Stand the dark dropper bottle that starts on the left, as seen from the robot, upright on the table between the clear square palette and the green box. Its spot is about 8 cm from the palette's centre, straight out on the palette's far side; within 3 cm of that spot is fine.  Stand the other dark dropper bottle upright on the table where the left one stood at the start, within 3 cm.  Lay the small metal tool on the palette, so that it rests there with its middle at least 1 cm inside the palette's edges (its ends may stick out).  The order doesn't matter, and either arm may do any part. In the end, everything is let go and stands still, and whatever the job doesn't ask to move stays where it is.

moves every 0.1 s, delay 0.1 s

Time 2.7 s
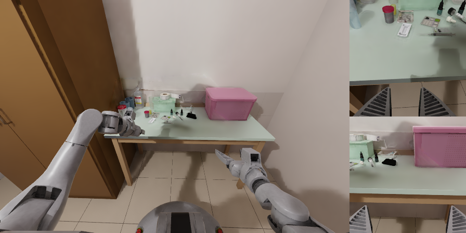C530 R569625366500534594600500500118e553597203 L441629410507570571600500491045e404586280 E500530

B520490500
B520490500
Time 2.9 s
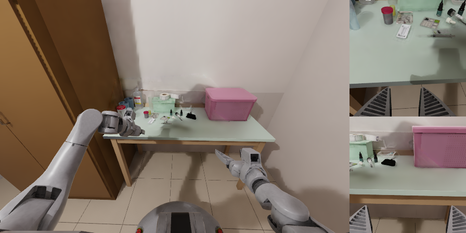C530 R565620365501534594600500499118e547592201 L437624410507570571600500490045e399581280 E500530

B520490500
B520489500
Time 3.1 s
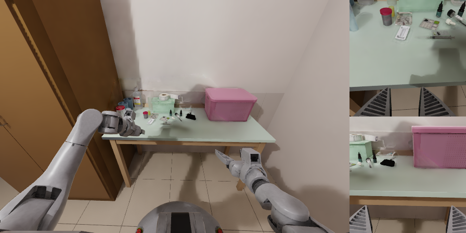C531 R576621362499534594600500501118e562594198 L447625404506570571600500492045e412582274 E500530

B520489500
B520489500
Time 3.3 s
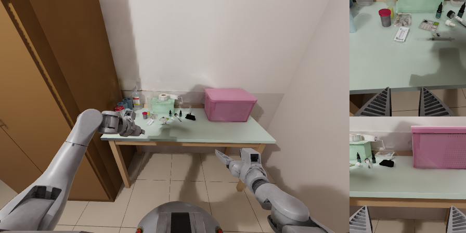C530 R574620364500534594600500500118e557592200 L446624408507570571600500491045e409581278 E500530

B520489500
B520489500
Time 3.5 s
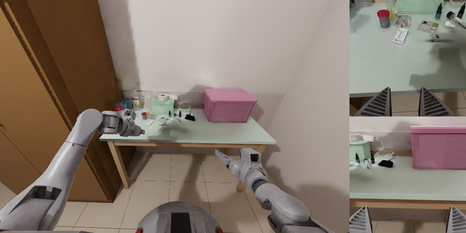C530 R569618363500534594600500500118e553591200 L440622407506570571600500491045e404580277 E500530

B520490500
B520490500
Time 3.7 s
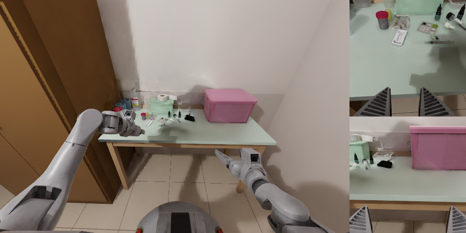C530 R571620364501534594600500499118e554593201 L443624409507570571600500490045e406582279 E500530

B520490500
B520489500
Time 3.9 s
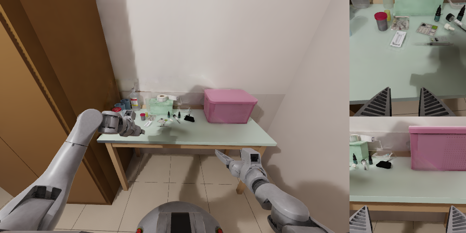C531 R572622370499534594600500501118e558595206 L443626412506570571600500492045e408583282 E500530

B520489500
B520489500
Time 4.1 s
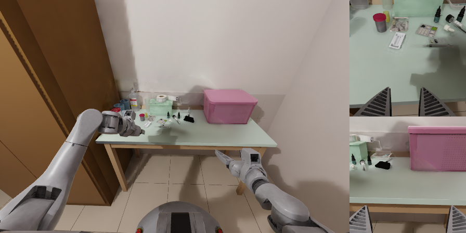C530 R569621369501534594600500499118e553594205 L441625413507570571600500491045e404583283 E500530

B520489500
B520489500
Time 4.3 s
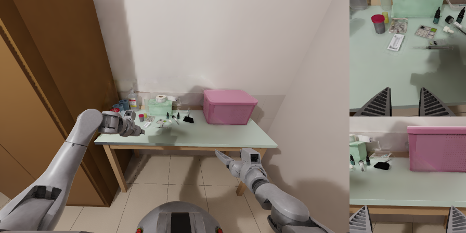C530 R572621366500534594600500500118e557594202 L443625409506570571600500492045e408583279 E500530

B520490500
B520490500
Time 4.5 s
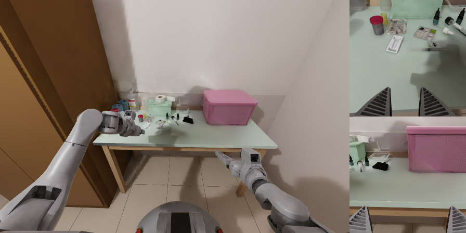C530 R570622366500534594600500500118e554594202 L441626408506570571600500492045e405583278 E500530

B520490500
B520489500
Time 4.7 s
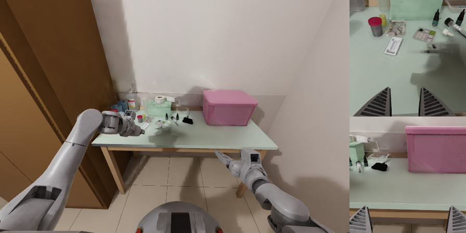C530 R571619368501534594600500499118e553592204 L443623413507570571599500490045e406581284 E500530

B520489500
B521489500
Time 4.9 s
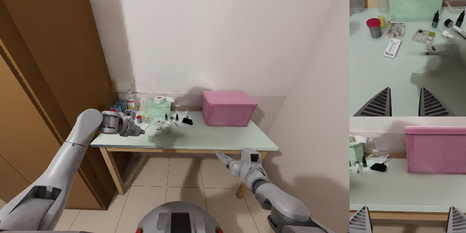C530 R571619368501534594600500499118e553592204 L443623413507570571599500490045e406581284 E500530

B521489500
B521489500
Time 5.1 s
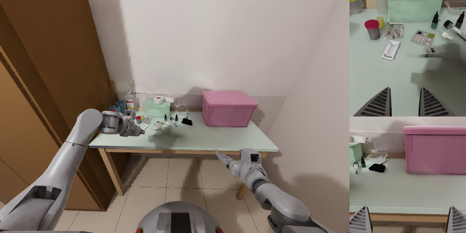C530 R571620367500534594600500501118e555592203 L442624409506570571600500492045e406581279 E500530

B520490500
B520490500
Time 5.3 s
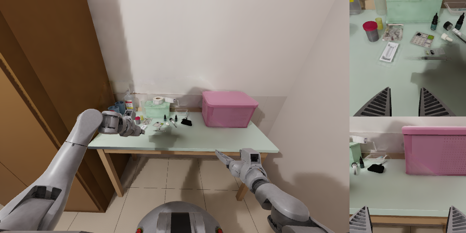C530 R572620364500534594600500500118e556593201 L443624408506570571600500491045e407582278 E500530

B520490500
B520489500
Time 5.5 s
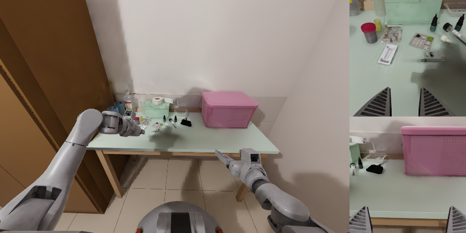C530 R572620368499534594600500501118e557593204 L443624410506570571600500492045e408582280 E500530

B520489500
B520489500
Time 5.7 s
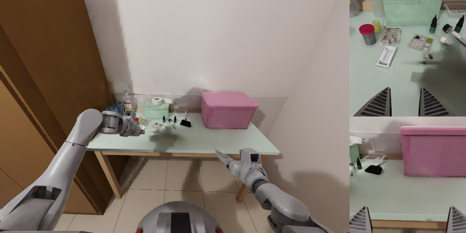C530 R572621368499534594600500501118e557593204 L443624410506570571600500492045e408582280 E500530

B520489500
B520489500
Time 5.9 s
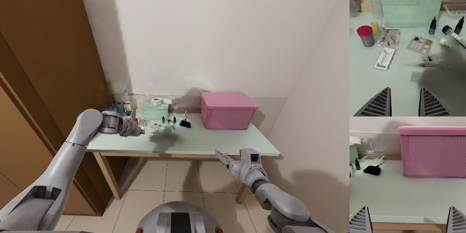C530 R572620366500534594600500499118e555593203 L443624411507570571600500491045e406581281 E500530

B520490500
B520490500
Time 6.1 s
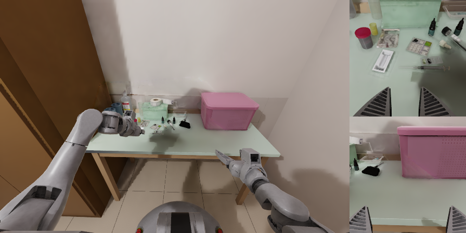C530 R569619363501534594600500499118e551592200 L442623409507570571599500490045e404580279 E500530

B520490500
B520489500
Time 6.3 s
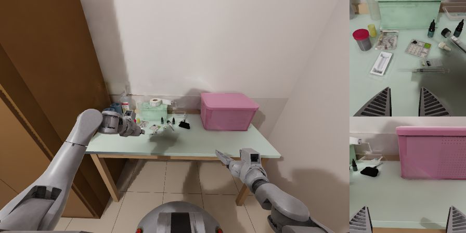C530 R567618361501534594600500499118e549590198 L439621406507570571600500490045e401579277 E500530

B520489500
B520489500
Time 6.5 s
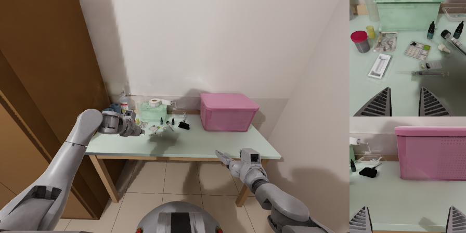C530 R567618361501534594600500499118e549590198 L439621406507570571600500490045e401579277 E500530

B520489500
B520489500
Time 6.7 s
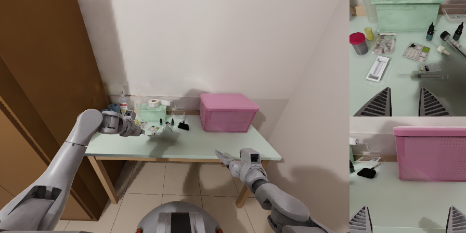C531 R567625366500534594600500500118e551597202 L439628410507570571600500491045e402586280 E500530

B520490500
B520490500
